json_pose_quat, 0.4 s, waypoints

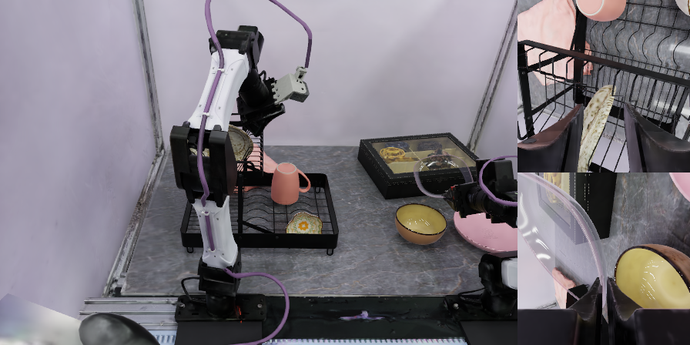R 251 -271 139, 86 -12 -50, -52 -19 -84, 4. L 278 222 330, 40 -39 -83, -91 -11 -39, 34. Camera -625 226 790, 83 -1 -55, 0 -100 0
{"right": {"position": [0.251, -0.271, 0.139], "rotation": [0.277, -0.649, 0.574, -0.415], "gripper": 0.004}, "left": {"position": [0.278, 0.222, 0.330], "rotation": [0.001, 0.685, -0.667, 0.293], "gripper": 0.034}}

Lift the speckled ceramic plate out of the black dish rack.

{"right": {"position": [0.221, -0.357, 0.140], "rotation": [0.239, -0.633, 0.668, -0.310], "gripper": 0.000}, "left": {"position": [0.279, 0.324, 0.346], "rotation": [-0.167, 0.615, -0.696, 0.331]}}
